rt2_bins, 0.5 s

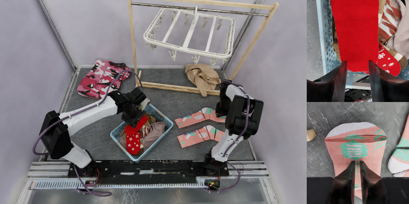R 297 -420 52, -11 -34 -93, -94 35 -2, 7. L 199 89 132, 23 -17 -96, -61 -80 0, 32. Camera -193 1 891, 57 -2 -82, -1 -100 2

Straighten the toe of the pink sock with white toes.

0 128 129 121 90 144 126 250 128 128 128 128 128 128 162
